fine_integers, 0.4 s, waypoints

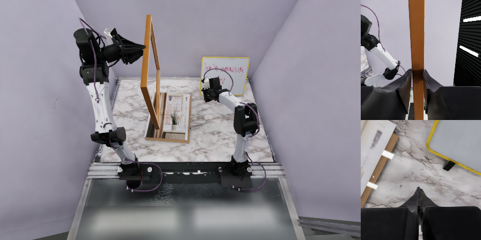R 494 -149 84, 62 29 -73, 42 -91 -1, 0. L 354 186 579, 52 -85 1, -2 0 100, 20. Camera -187 38 959, 49 -1 -87, 0 -100 1
49351,-14928,8450,-27112,-5966,-10735,0,35448,18576,57875,15254,4176,4472,2004

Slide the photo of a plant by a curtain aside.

48180,-8733,8023,-26528,-7967,-9663,0,35677,18654,57945,15280,4507,4155,0
